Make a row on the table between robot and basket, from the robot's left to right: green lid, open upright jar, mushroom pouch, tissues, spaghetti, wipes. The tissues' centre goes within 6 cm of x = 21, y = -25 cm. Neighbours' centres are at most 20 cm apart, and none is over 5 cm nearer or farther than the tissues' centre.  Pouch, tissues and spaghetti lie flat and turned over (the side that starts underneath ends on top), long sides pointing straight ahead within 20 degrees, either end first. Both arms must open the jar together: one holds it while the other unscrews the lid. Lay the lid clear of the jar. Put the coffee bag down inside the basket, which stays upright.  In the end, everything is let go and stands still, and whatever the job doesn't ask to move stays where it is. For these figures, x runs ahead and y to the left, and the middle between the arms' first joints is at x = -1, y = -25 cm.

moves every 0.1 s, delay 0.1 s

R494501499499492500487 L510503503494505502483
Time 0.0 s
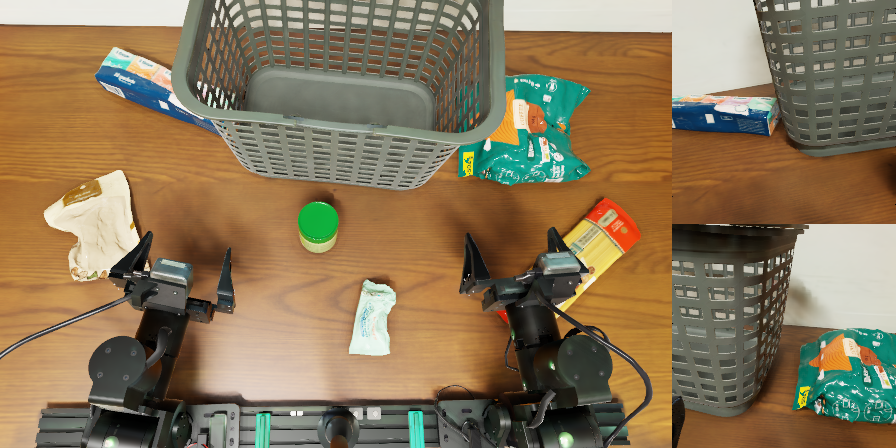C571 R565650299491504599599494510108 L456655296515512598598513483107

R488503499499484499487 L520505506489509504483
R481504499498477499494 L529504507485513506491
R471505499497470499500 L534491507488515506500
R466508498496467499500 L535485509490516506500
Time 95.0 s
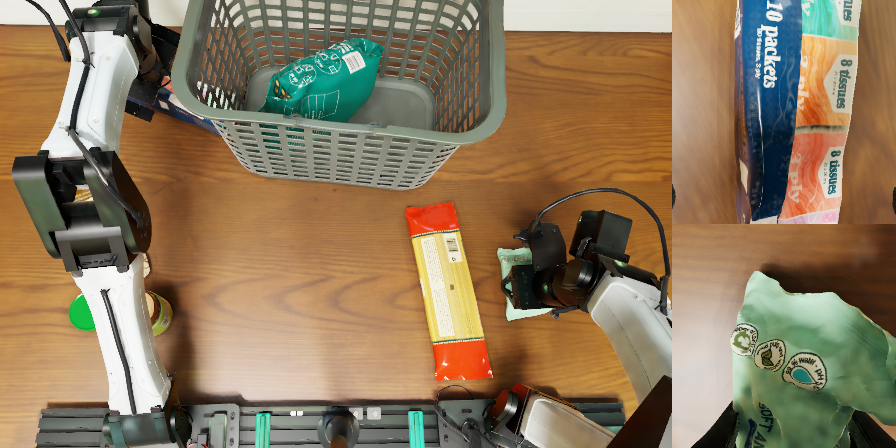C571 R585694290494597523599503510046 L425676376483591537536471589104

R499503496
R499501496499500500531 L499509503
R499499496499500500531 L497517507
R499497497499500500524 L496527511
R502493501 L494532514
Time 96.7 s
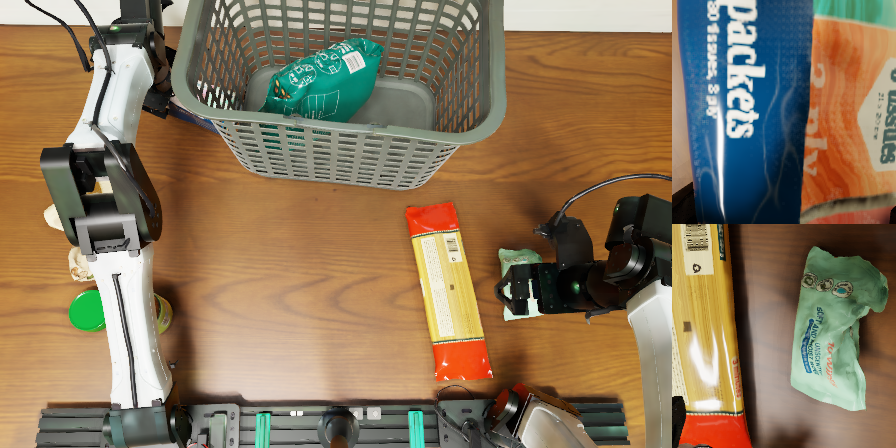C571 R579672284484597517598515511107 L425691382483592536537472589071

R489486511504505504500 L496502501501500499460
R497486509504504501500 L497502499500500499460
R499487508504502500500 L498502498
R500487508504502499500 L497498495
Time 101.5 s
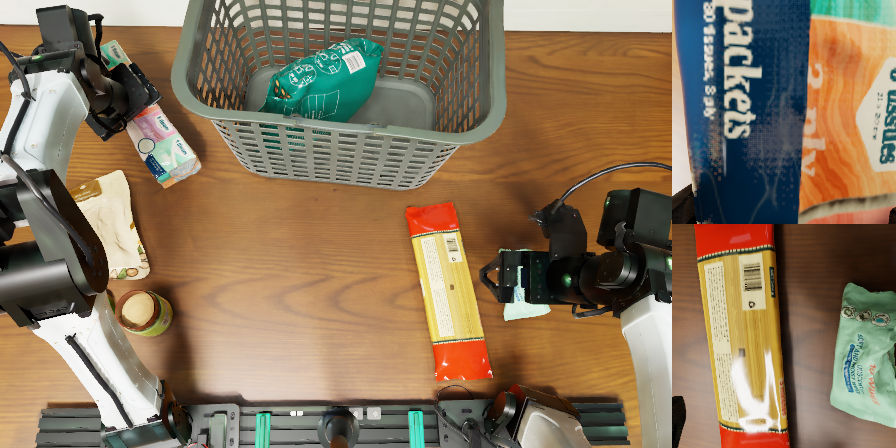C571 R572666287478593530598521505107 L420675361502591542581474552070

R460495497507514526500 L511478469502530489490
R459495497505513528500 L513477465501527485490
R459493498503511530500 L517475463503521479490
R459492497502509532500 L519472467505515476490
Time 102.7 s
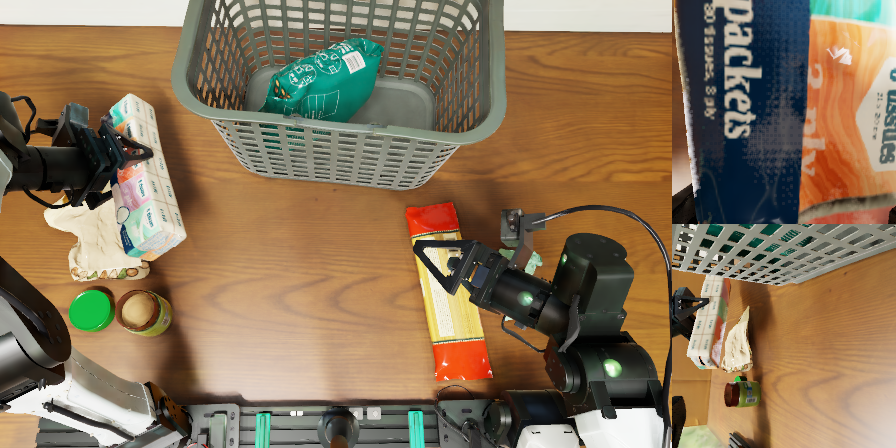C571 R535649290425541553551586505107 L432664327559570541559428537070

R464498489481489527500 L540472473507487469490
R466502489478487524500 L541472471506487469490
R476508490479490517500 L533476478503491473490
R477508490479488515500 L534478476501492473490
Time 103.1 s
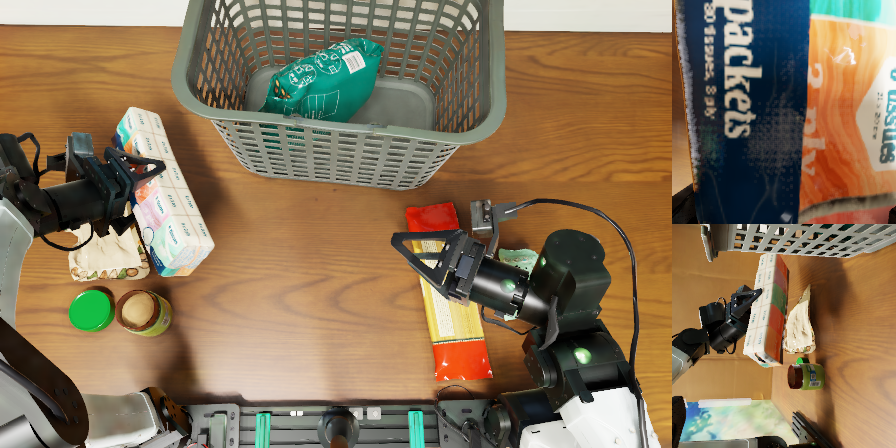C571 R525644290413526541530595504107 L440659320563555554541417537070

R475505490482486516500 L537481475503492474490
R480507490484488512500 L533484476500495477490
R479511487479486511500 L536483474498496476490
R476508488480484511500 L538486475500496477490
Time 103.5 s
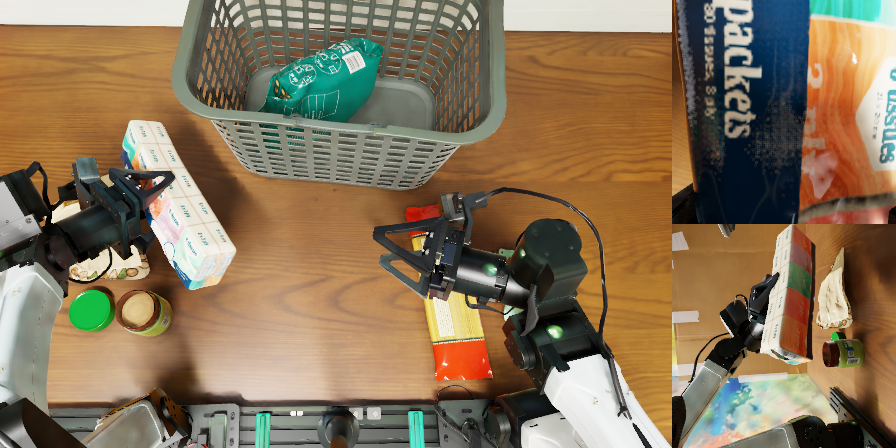C571 R516641289405514526514599496107 L448655315564540566523409534070

R472506488479481511500 L543486468499496476490
R473509487476479509500 L545487465496496475490
R481509488479484505500 L533494473493497479490
R483508488480484503500 L530497474493497482490
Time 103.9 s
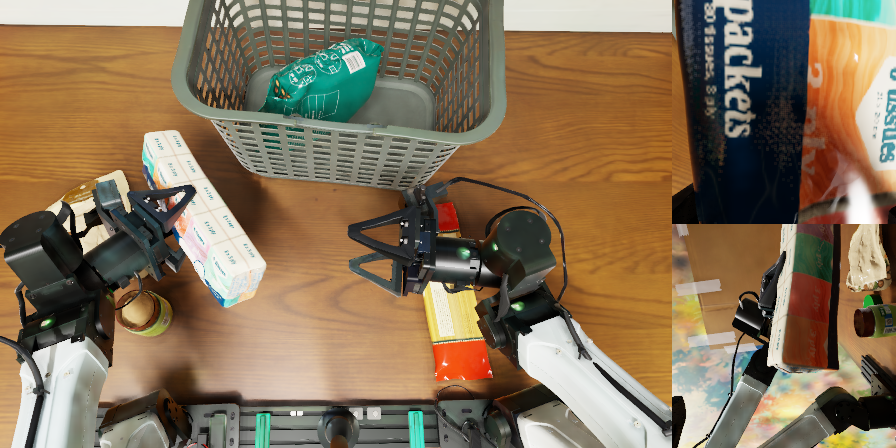C571 R507641287400505506504599484107 L460649306565525572506404528070

R483501490486485503500 L526498477494496485490
R483501493487485503500 L526497476496496487490
R489503494488489501500 L517498484497496490490
R490504494489490499500 L512501488497496492490
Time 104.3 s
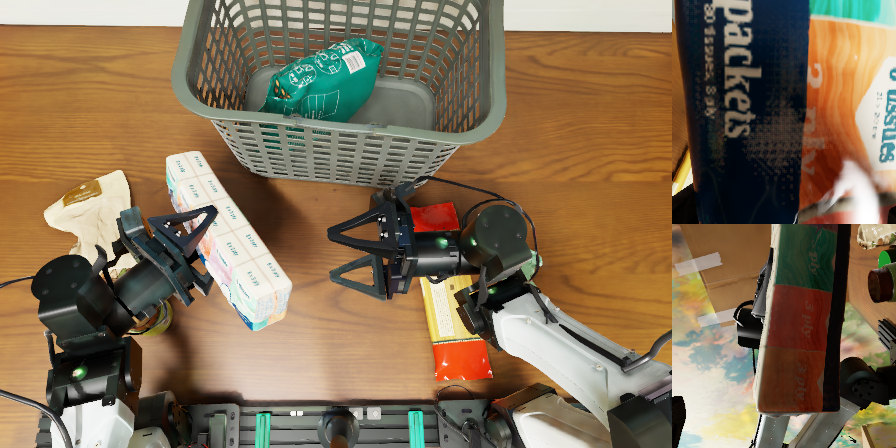C571 R502640285400501494502597477107 L467646299565518573496404528070

R489503494492491499500 L510503490497497494490
R488502495494492500500 L510503489497498495490
R490503496495494500500 L509503490497498496490
R492504497495495500500 L508504492498498497490
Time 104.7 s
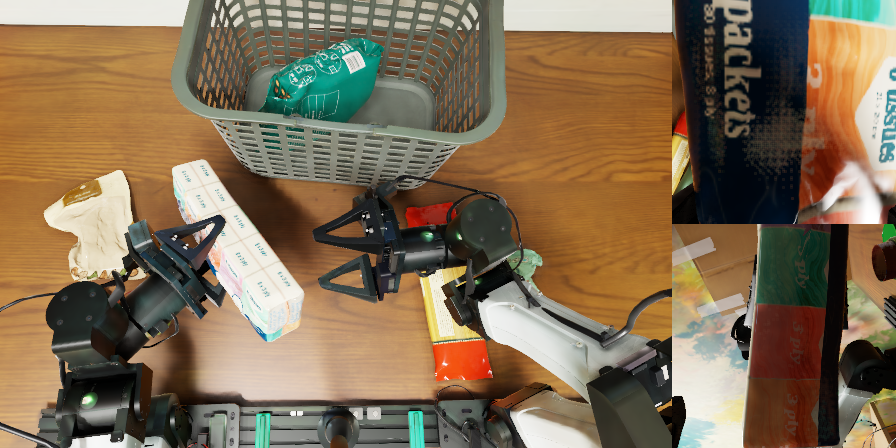C571 R498640284401500485504596471107 L471645296564515576489405528070

R494504497496496500500 L507504493
R494504498495496499500 L506505494
R494505498495496499500 L505504494499499498490
R494504498497496500500 L505504494
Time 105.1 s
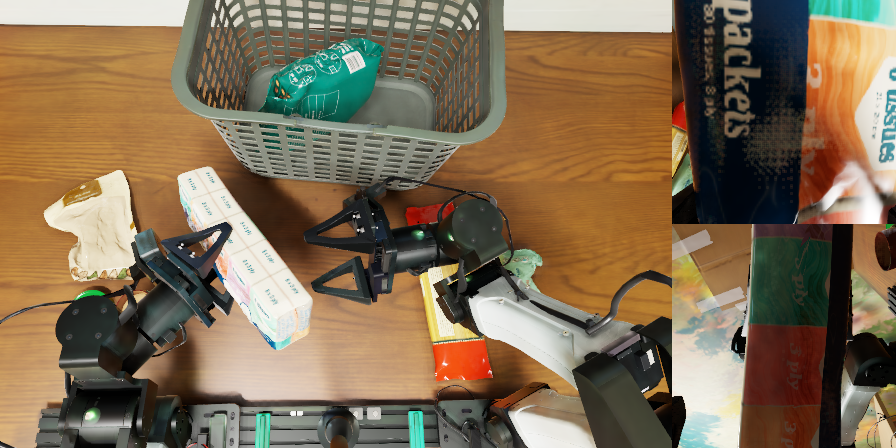C571 R496640283402499482505595469107 L473644293563514576487405528070

R496505499497497499500 L504505495
R498505499497498499500 L503506497
R499504500 L502506498
R499505499 L503506498
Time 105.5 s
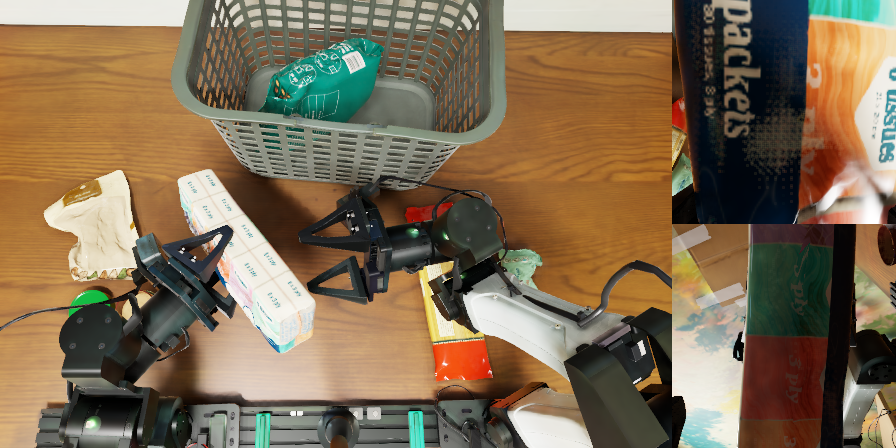C571 R495639283402498480505595468107 L474643292562513577485405528070

R500505500 L503506498
R500505500 L503506498
R500504500 L503504498
R500502500 L502502499
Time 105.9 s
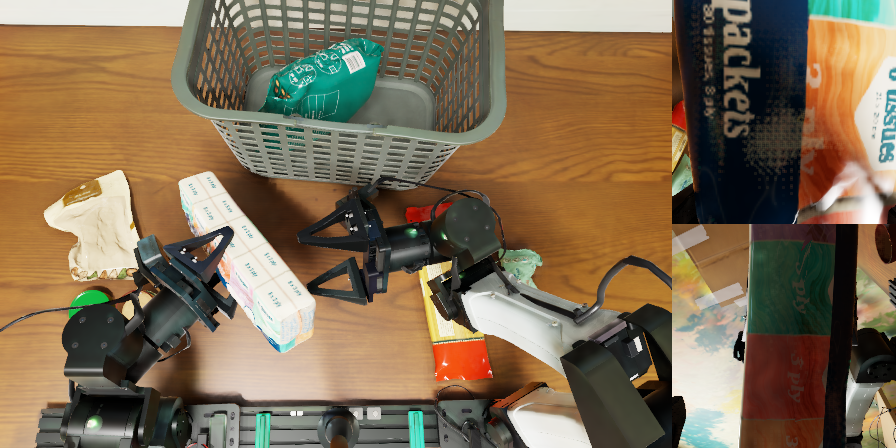C571 R495640283402499479506594467107 L474645292562514577485405529070

hold
R490501497
R481500495499499500500
R474500494
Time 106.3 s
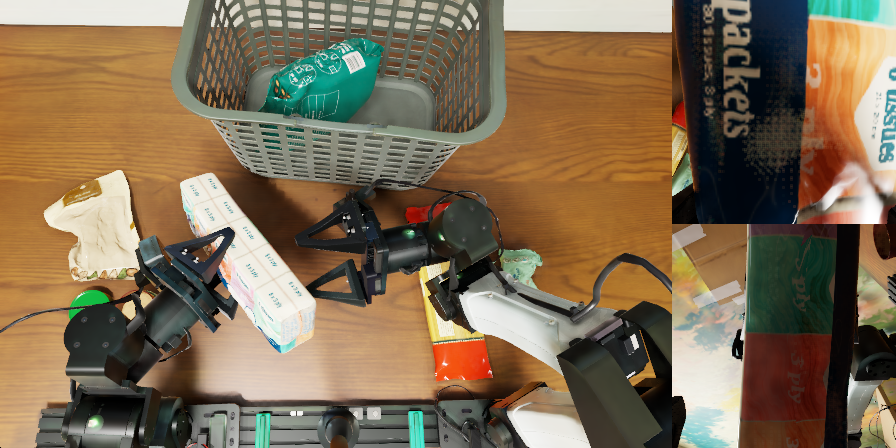C571 R493640281403499476507594466107 L474645292562514577486405529070

R474500499
R477500501500503500500
R484500504501504500500
R487500505501504500500
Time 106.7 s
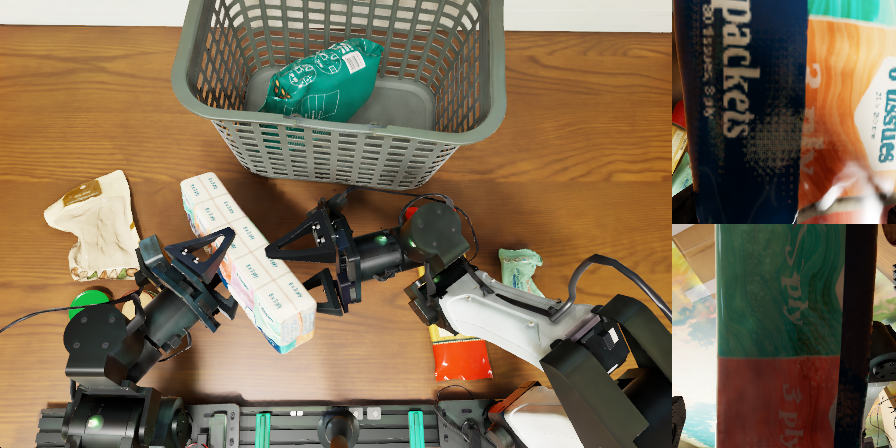C571 R485640278404499473508593465107 L474645292563514577486405529070

R488501504501504500500
R488501503501504500500
R489501503501504500500
R490501504501504500500
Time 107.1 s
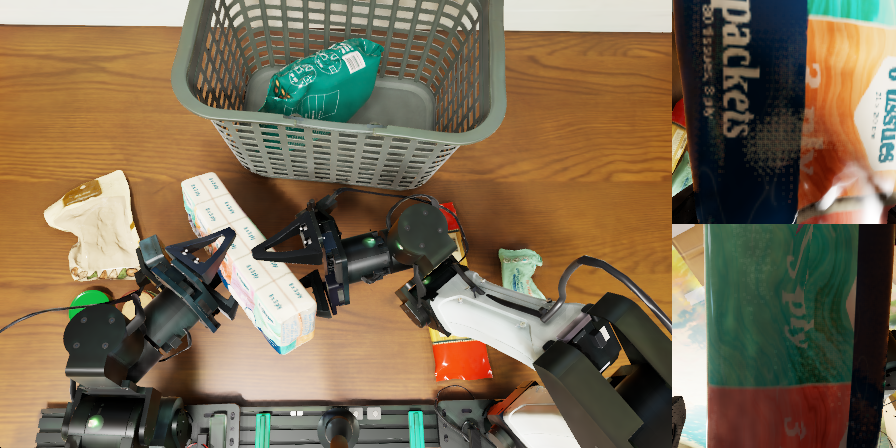C571 R482640277404499474508593465107 L474645292563514577486405529070

R490501504501503500500
R490501503501503500500
R492501504501503500500
R495501504502503500500
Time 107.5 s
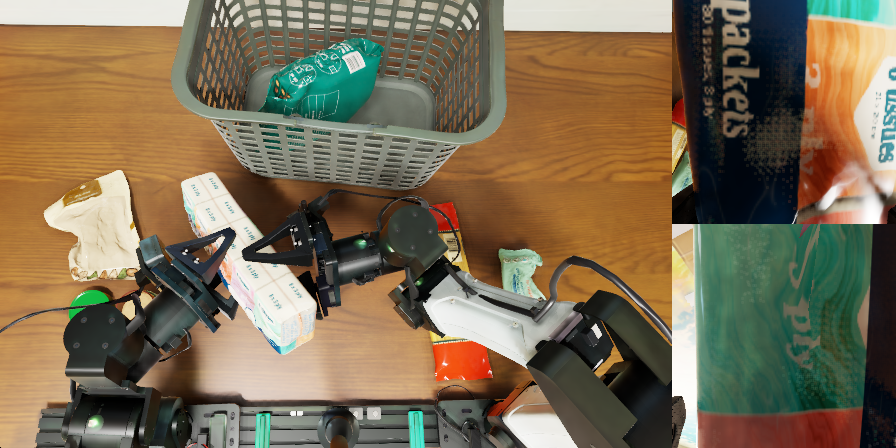C571 R479640277403498474508593465107 L474645292563514577486405529070

R497502505501503500500
R497502504501503500460
R498501504501503500460
R498500503502502500460
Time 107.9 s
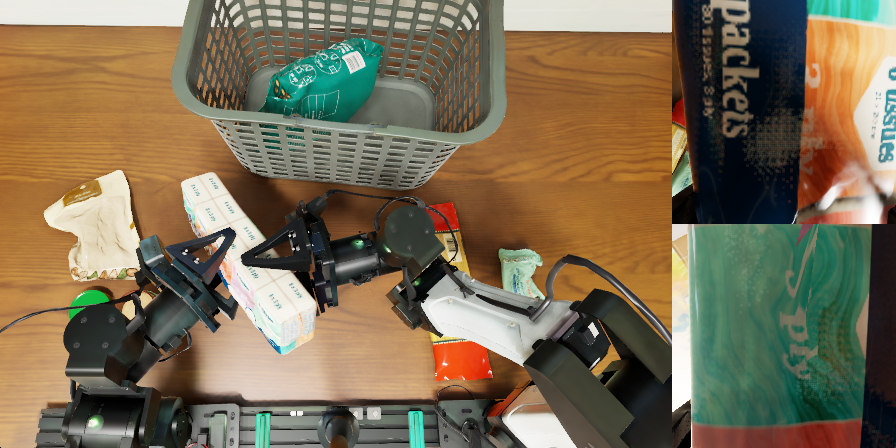C571 R479640277403498475508593465080 L474645292563514577486405529070

R499500503502502500460
R499500503501502500460
R499499503501502500460
R499499503501502500460
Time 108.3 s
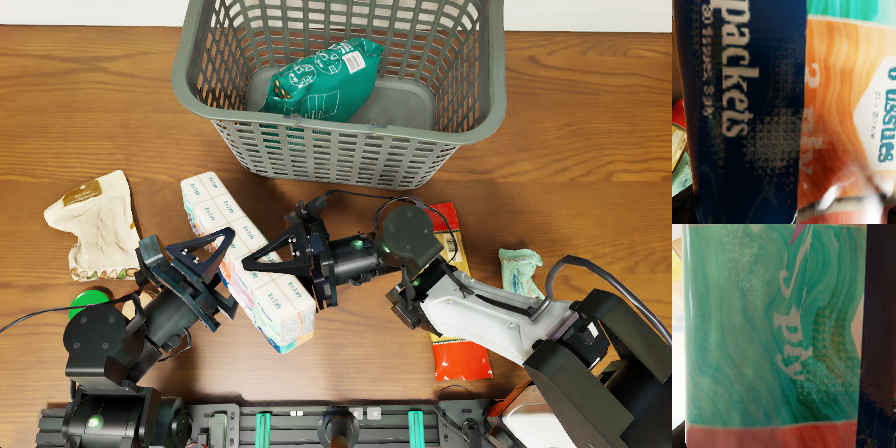C571 R479641277403499475508593465070 L474645292563513577485405529070

R499499503
R500498503
R500498502
R500498502 L501499499
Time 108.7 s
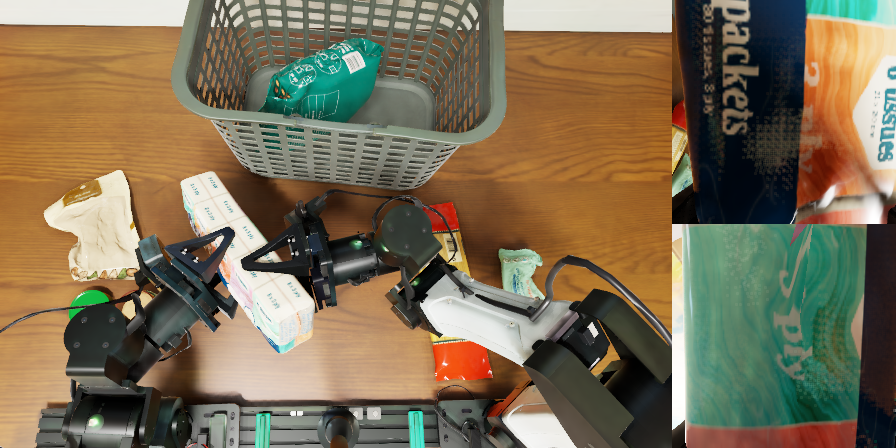C571 R478641277403499475508593465070 L474645292562514577485405529069

R500498502 L501499498
R500498502 L501499499
R500498502 L502499499
R501498502 L502499499
R501498502 L501499499
R500498501 L501499499
R500498500 L501499499
R500498500 L501499499
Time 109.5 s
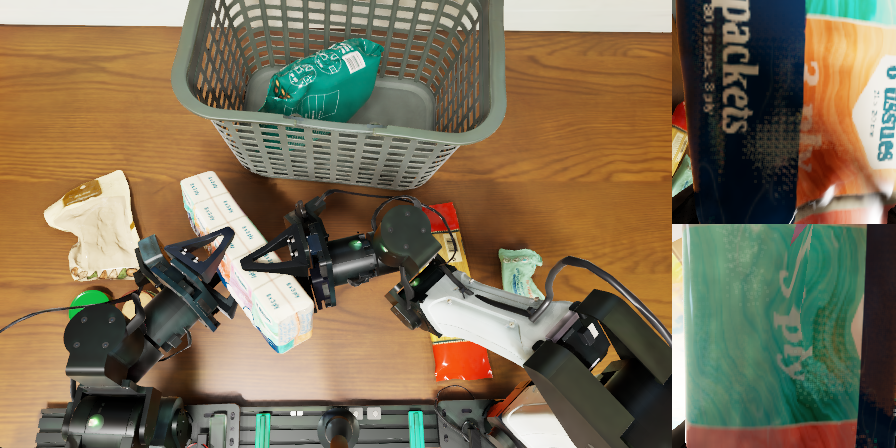C571 R478641277403499475508594466070 L474645292562514577486405529069

R500498501 L501499499
R500498501 L501499499
L501499499
L501499499
L501499499
L501499499500501500527
L501498499500501500527
L501498499500500500522
R502499494500496501490 L497498503501497500500
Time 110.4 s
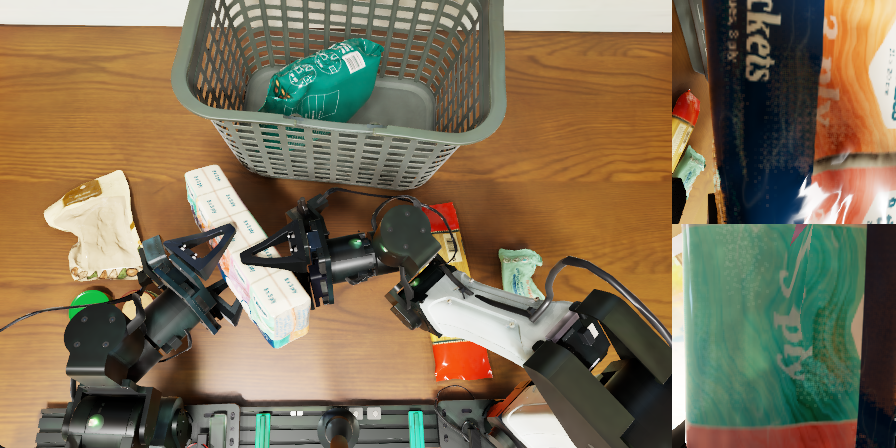C571 R478641280402499480506593465070 L475645291565514575486406530095

R502499491501494500490 L495497504501496500500
R502500491501494500490 L495498505501495500500
R502501492501495500490 L495499504501496500500
R502500493501496500490 L496499504501496500500
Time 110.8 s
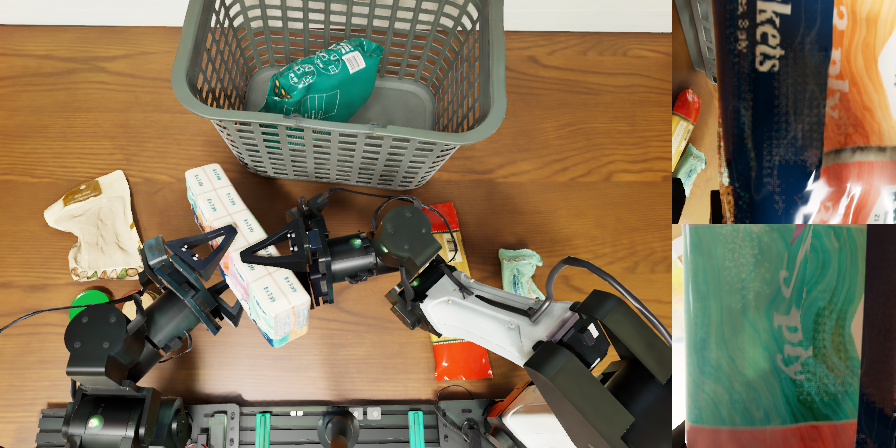C571 R478641279402499479507593465070 L475645291565514575486405529095

R501500496 L488497491
R501500498 L479496479
L482493478
L490488475504506501505
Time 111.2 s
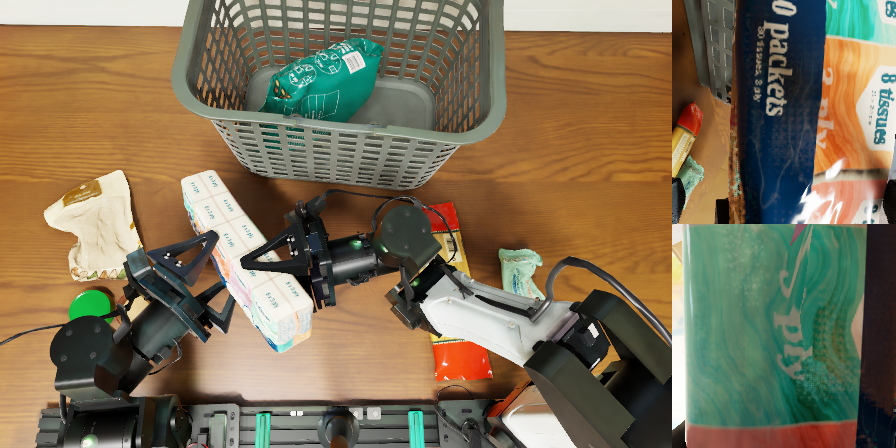C571 R478641278403499476508593465070 L467646288557515581482406530095

L493490472503508502505
R503504501503501496490 L492492477500506507500
R506508500505502492490 L495491483499507512500
R509508500509502490490 L491495496498509518500
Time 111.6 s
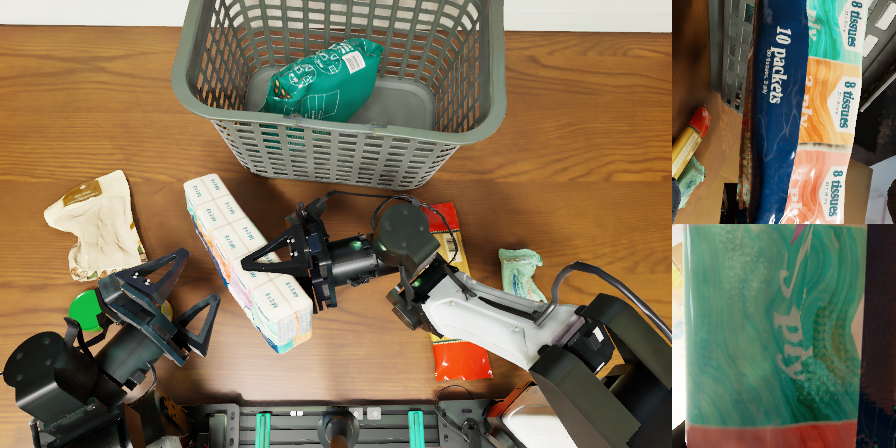C571 R479644277403506476515591462070 L462646281555525580482410540099

R510505502514502491490 L481502508497509522500
R510504505517501492490 L473508516497510525500
R509504506518501492490 L466512519496511526500
R506502507516501495490 L473511515498509521500
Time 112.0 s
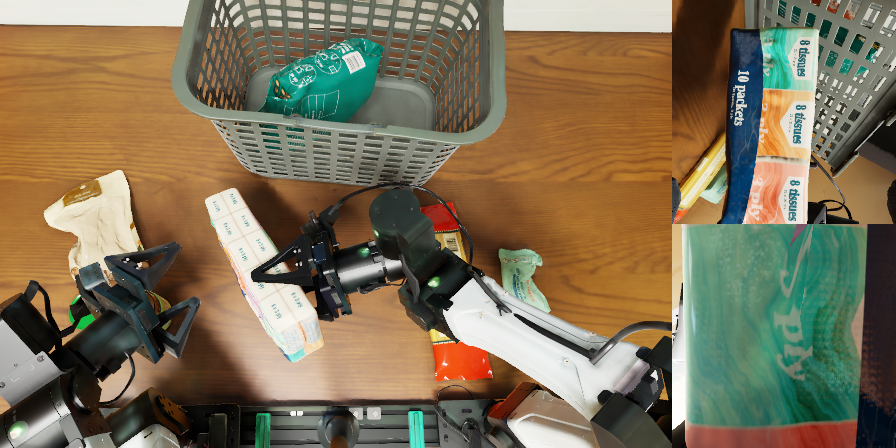C571 R483648275405523477530589467070 L455647285554543572500415552099

R507503507516501495490 L471512514498510520500
R509506506514501491490 L468512513497511519500
R509507505513501491490 L467512513496510516500
R509506506515500491490 L464514512496511516500
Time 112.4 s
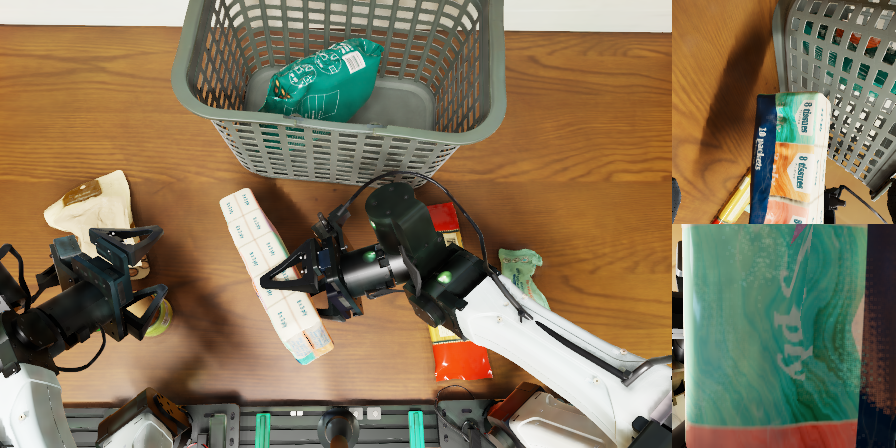C571 R486650275408533479538589474070 L446650290552556564516419556099

R510507506514500490490 L462513510496512516500
R511509506513500488490 L460512510497512516500
R511508506514501488490 L459513508497513515500
R511508506514501489490 L458513506497514514500
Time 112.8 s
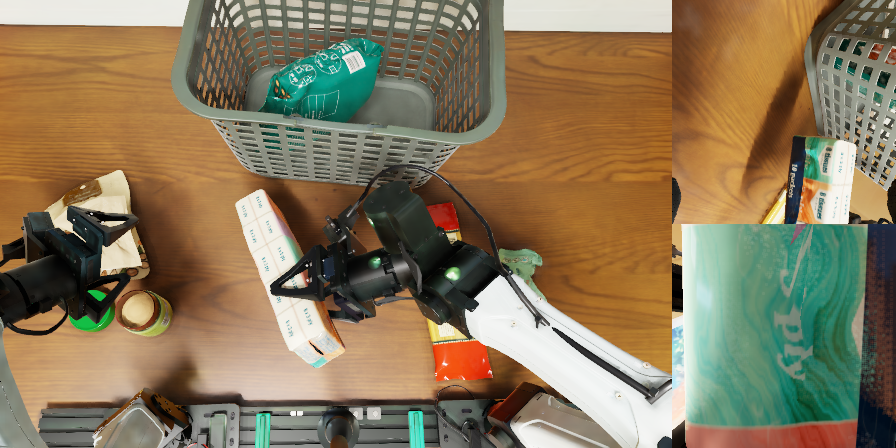C571 R490654275414548483551584482070 L434654294550567554533427560099

R511508505513500488490 L456514505496514514500
R507506505509500491490 L469511502498511511500
R506507504509500491490 L469511500498511509500
R508508501508500489490 L466511499497512508500
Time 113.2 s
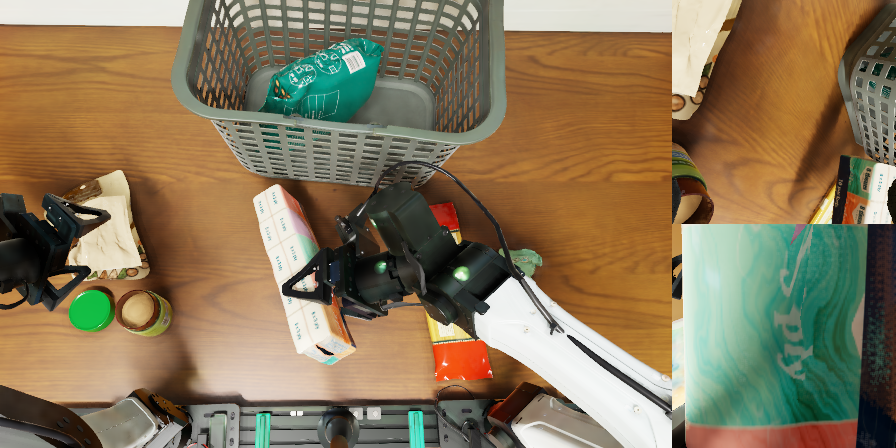C571 R495657276420559490560579490070 L422658296546576545548435559099

R510510499508500487490 L458514500496513509500
R507507501507500490490 L469512499497511507500
R508508502508500489490 L469515497497513507500
R510510501508500487490 L467518495496515507500
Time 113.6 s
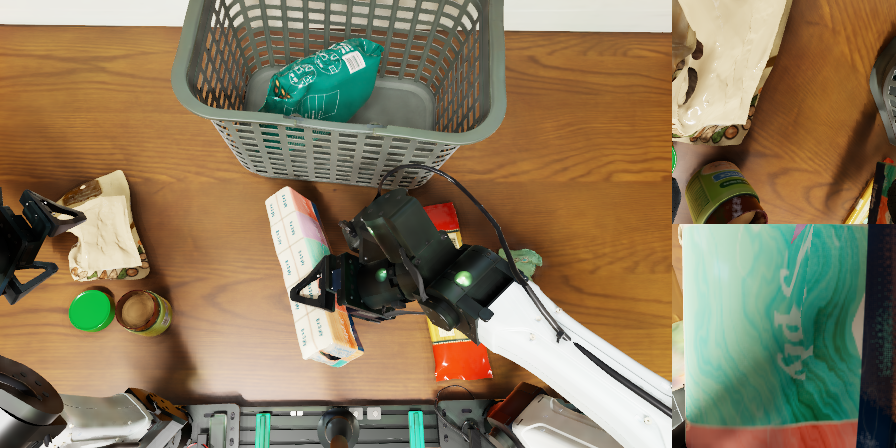C571 R498660275428569494569572494070 L410661297544582537560442556099

R511511501509500486490 L464521495496515507500
R512513502510501484490 L479531497496515506500
R514514502511501482490 L494538500496514505500
R512512503509501485490 L502535501497511503500
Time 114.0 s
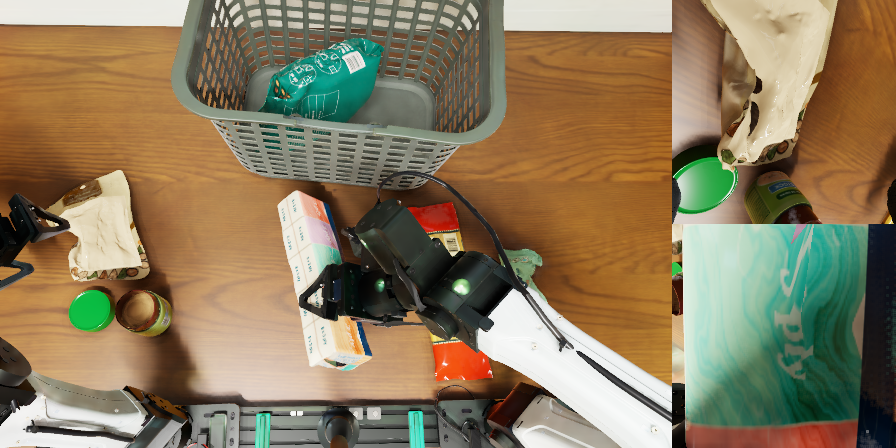C571 R502663274439579499579561500070 L400667297541587528572450549099

R513513505510502483490 L509526497496508498500
R515516504512503480490 L510517495496505496500
R517519503513503477490 L508512495497503496500
R518522505513504476490 L508510496498502496500
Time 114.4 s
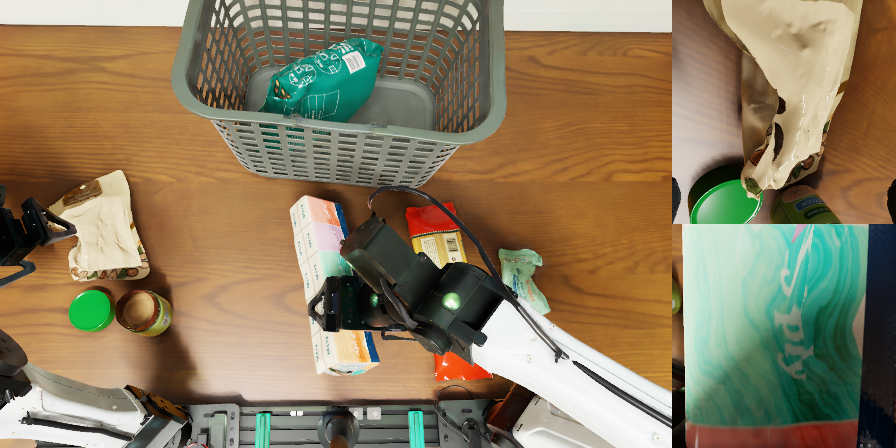C571 R506668273455589508589544508070 L399672298539589524577454545099

R519524508513506475490 L508510496498501496500
R518527508513507474490 L508510496498501496500
R517528508514507473490 L508509497498501496500
R516528509514508473490 L505505499499501497500
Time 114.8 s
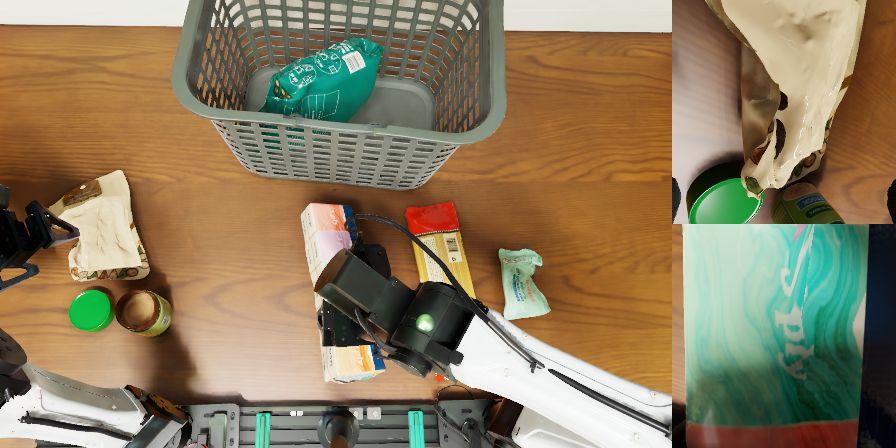C571 R510674272473595518596525512070 L401674297541589522576454545099

R514529510514508476490 L503502500
R512528511513508480490
R510525510511507484490
R509517510509507489490
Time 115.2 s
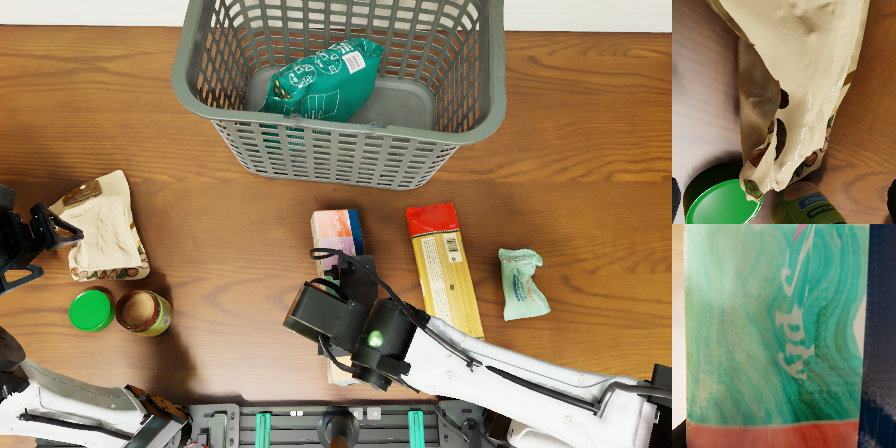C571 R512682273495596529599501512070 L401675297542588521576453544099

R508516508506506492490
R507516506505505494490
R508518504503504494490
R511520502503504493490
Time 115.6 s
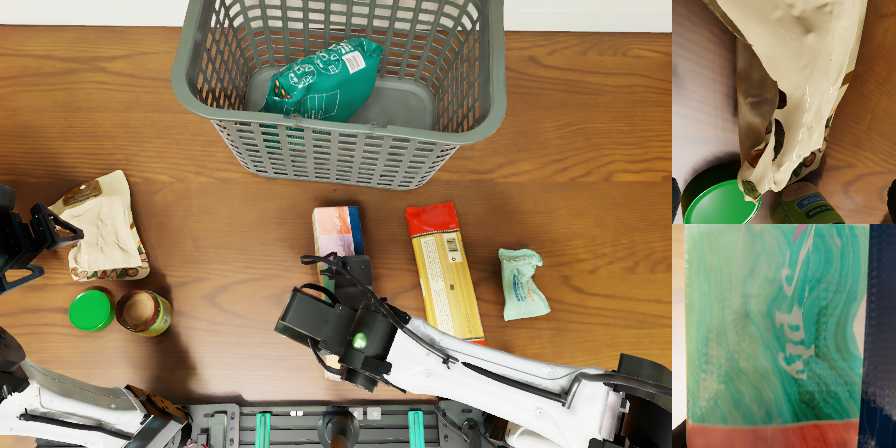C571 R510684274497594533599500510070 L401675297542588522576453544099

R513521501502504493490
R515523500502503492490
R515523499501503492490
R515520499501503492490
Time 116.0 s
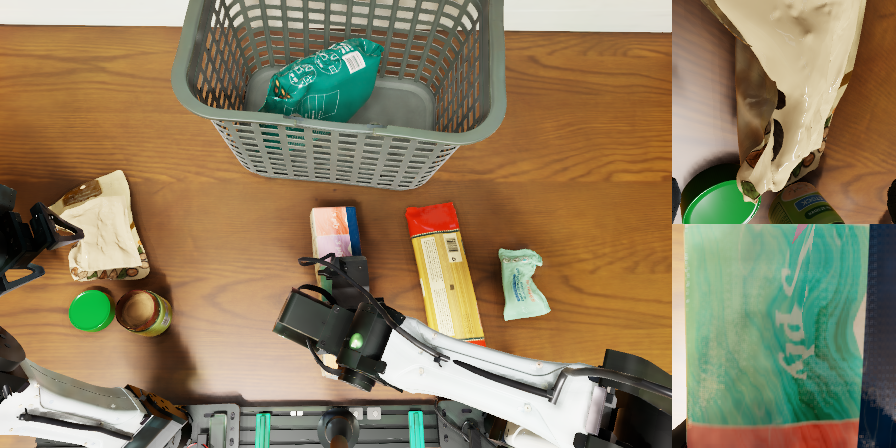C571 R510687275496594533600501510070 L401675297542588522576452544099

R515517499501503492490
R515515500502503493490
R514514500502503493490
R512511500501503494490
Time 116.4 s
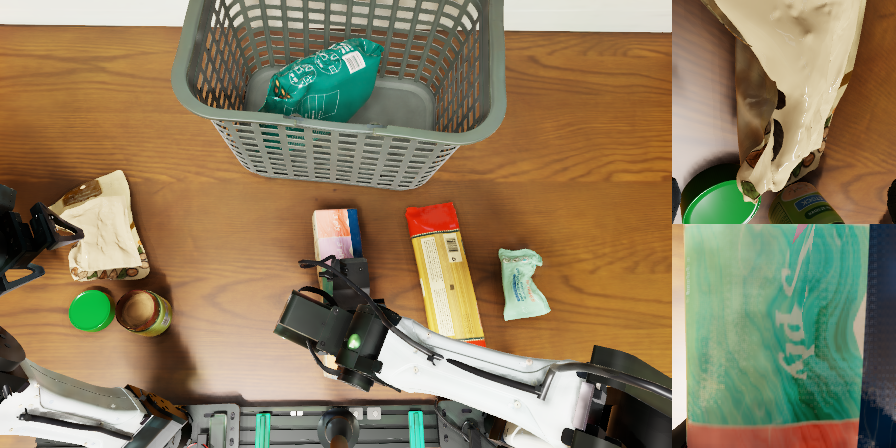C571 R511689275499594533600498509070 L401675297542588522576452544099

R507505501501502496490
R504502500
R503501500
R503501499
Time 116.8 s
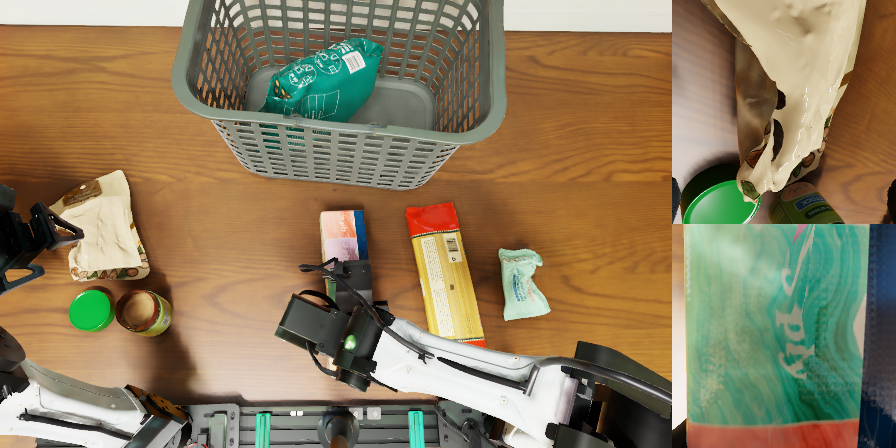C571 R513691275503594535600494507070 L401675297542588522576452544099

R502501499
hold
R501500499500500500524 L504508501
R500499499500500500524 L508516503
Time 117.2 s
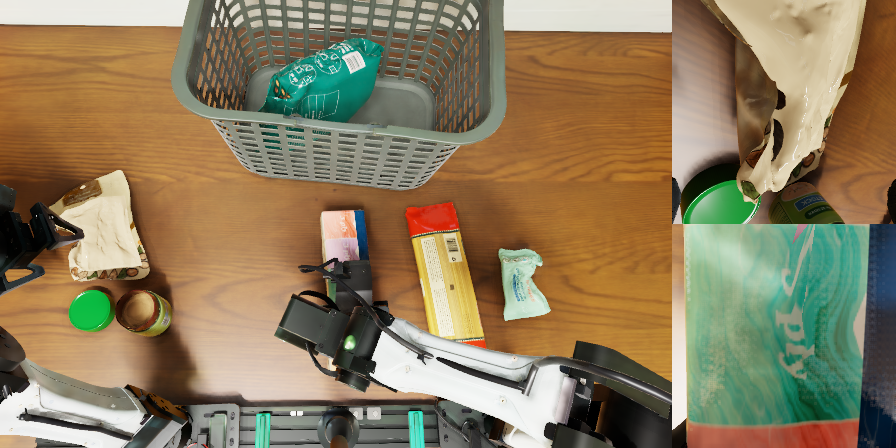C571 R513691275503594535600494507073 L402676297542588522576452544099

R501498499500500500520 L512523504
R500498498 L514525505
R499490496 L513523505
R499483493 L512521504498498498500
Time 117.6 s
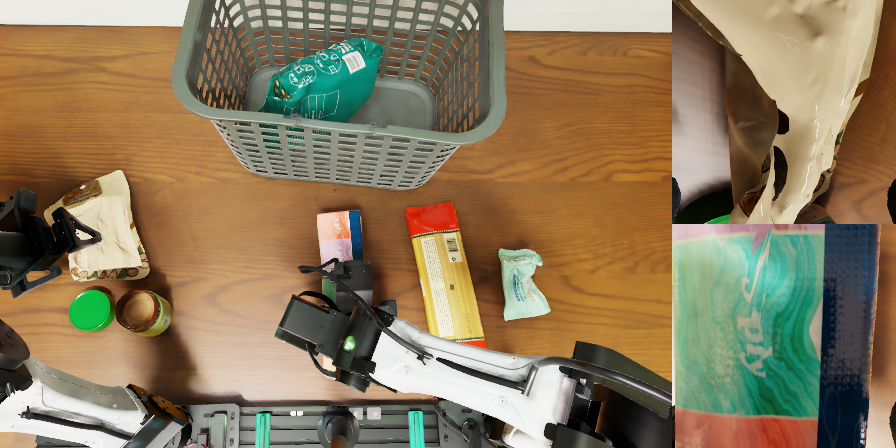C571 R514691275505593535599492507093 L406684299542588522578453542099

R495469490 L508514503
R488456490501501506500 L505509502
R484450491502501508500 L503506502
R484451491503499512491 L502504502
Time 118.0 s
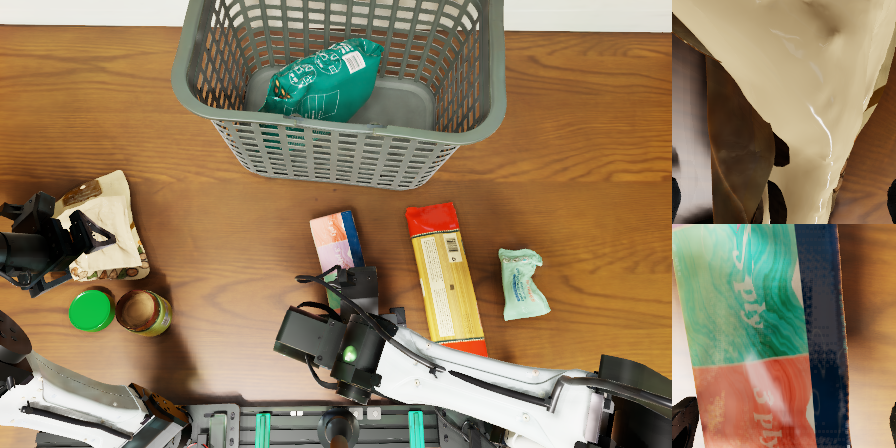C571 R517684270509594534599487508093 L408688300542588521577453543099

R485453490503497514491 L501502501
R488461493505494518500 L500501501500499499460
R489469497506491521500 L500500501500499499460
R494480501506489521500 L500500501500499500460
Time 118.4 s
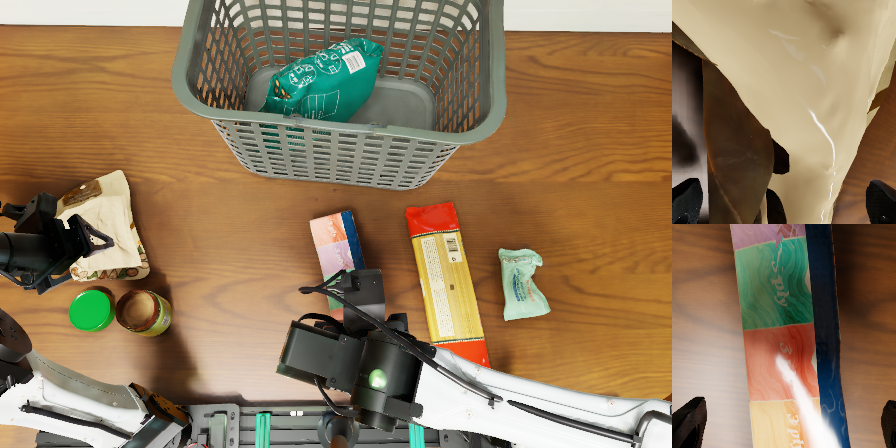C571 R514671268495592538599500511085 L408688300543588521577453543070

R499489501506486518500 L499500501500499500460
R500495502506485516500 L499500500500499500460
R501496503506484516500 L499500500500499500460
R501497503506483516500 L499500500500499500460
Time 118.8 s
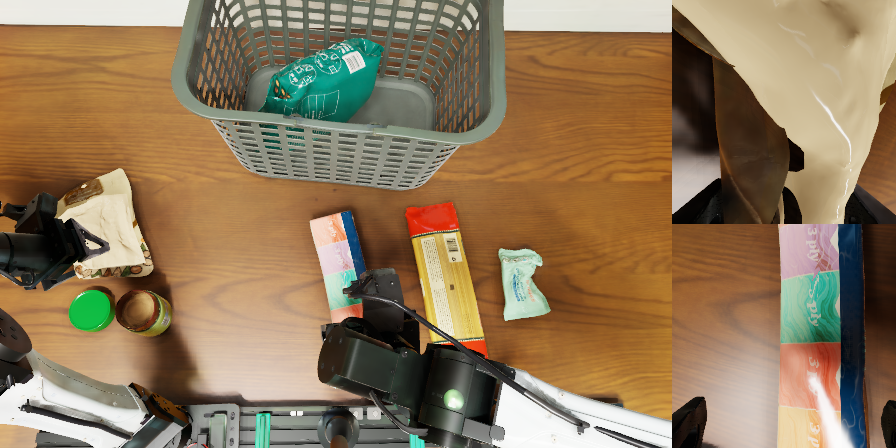C571 R513667269470584545595522522085 L408688300543588521577452543055

R500497502506482516500
R499497499506481516500 L500496500
R497496497506480516500 L500491500
R496497494516468500500 L499481500
